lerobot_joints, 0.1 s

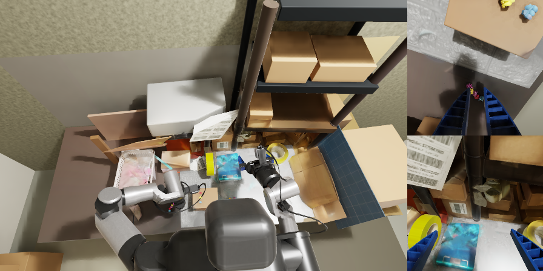R joints -6 -18 -2 -140 162 -80 97, 442 -202 289, 82 16 -55, 18 -98 -3, 102. L joints -63 57 -82 -111 -116 -70 -94, 295 173 83, 0 0 -100, -93 -36 0, 19. Camera 12 51 1300, 49 -3 -87, -7 -100 -1
{"right_j1.pos": -6.4, "right_j2.pos": -17.6, "right_j3.pos": -1.8, "right_j4.pos": -140.4, "right_j5.pos": 161.6, "right_j6.pos": -79.8, "right_j7.pos": 96.9, "right_grip.pos": 100, "left_j1.pos": -63.0, "left_j2.pos": 57.5, "left_j3.pos": -82.3, "left_j4.pos": -111.2, "left_j5.pos": -116.3, "left_j6.pos": -69.5, "left_j7.pos": -94.3, "left_grip.pos": 18}

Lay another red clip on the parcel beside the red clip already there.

{"right_j1.pos": -6.4, "right_j2.pos": -17.6, "right_j3.pos": -1.8, "right_j4.pos": -140.4, "right_j5.pos": 161.6, "right_j6.pos": -79.8, "right_j7.pos": 96.9, "right_grip.pos": 100, "left_j1.pos": -57.1, "left_j2.pos": 61.7, "left_j3.pos": -81.1, "left_j4.pos": -111.9, "left_j5.pos": -119.2, "left_j6.pos": -66.9, "left_j7.pos": -109.3, "left_grip.pos": 18}
